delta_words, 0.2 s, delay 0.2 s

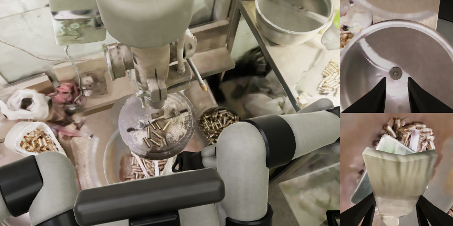R 35 1048 284, -55 83 -2, -83 -55 -9, 49. L -440 999 220, 41 89 23, 47 1 -88, 27. Camera 1203, 0 91 42, 100 0 0

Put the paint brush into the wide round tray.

R left 16 down 25 away 3 tipright 1 close 43 L right 0 tipaway 0 open 1
